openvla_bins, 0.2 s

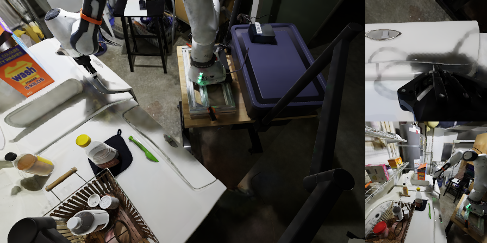R -482 -250 971, 2 45 89, 70 63 -34, 0. Camera 763, 0 -45 -89

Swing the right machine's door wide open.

127 130 133 128 128 128 0
